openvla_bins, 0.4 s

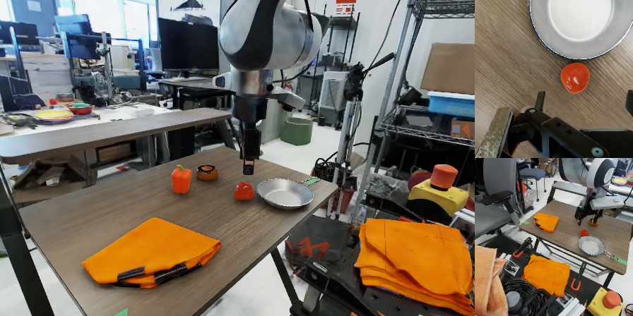R 20 20 620, -5 93 36, 6 37 -93, 88. Camera 331, 5 -93 -37

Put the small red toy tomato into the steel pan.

129 149 137 128 128 128 255
